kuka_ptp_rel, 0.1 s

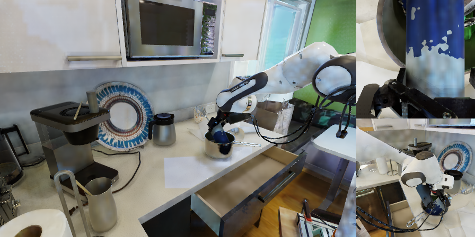R joints -14 9 -25 -118 17 150 -21, 414 533 126, 19 35 -92, -86 51 2, 88. Camera -537 323 558, 84 40 -36, 43 -90 0

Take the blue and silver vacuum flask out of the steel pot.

PTP_REL {A1 -0.12, A2 -0.05, A3 0.08, A4 -0.01, A5 0.21, A6 -0.08, A7 -0.44}
GRIP(88.2)
